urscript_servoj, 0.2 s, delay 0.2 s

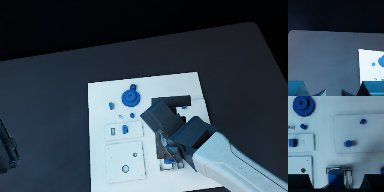R joints 29 93 67 -48 12 36, 282 -106 87, 34 -4 -94, -15 -99 -1, 27. L joints -2 72 74 -41 -2 -1, 340 247 251, 77 1 -63, 1 -100 -1, 31. Camera 152 -4 769, 41 -10 -91, -23 -97 0
servoj([0.5020, 1.6235, 1.1721, -0.8294, 0.2061, 0.6206]) # right
rq_move(160) # right
servoj([-0.0312, 1.2500, 1.2851, -0.7231, -0.0311, -0.0104]) # left
rq_move(147) # left

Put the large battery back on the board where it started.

servoj([0.3097, 1.4667, 1.0148, -0.7989, 0.1411, 0.3826]) # right
rq_move(200) # right
